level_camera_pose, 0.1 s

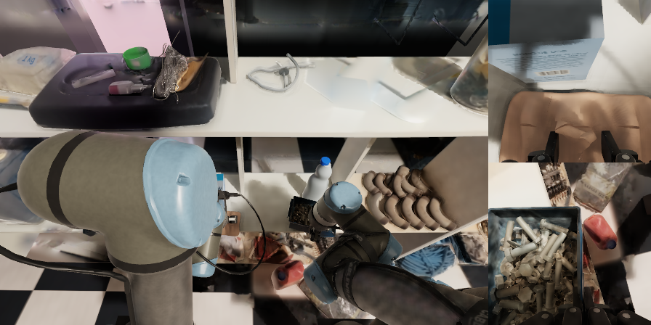R 238 758 280, 4 99 11, -29 12 -95, 4. L -95 840 342, 0 94 34, 100 0 -1, 42. Camera 868, 0 80 60, 100 0 0
R560690320504599511471512405004 L476710335500594534600500499042

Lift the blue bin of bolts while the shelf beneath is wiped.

R555690321503599511474512404000 L476710335500594534600500499001
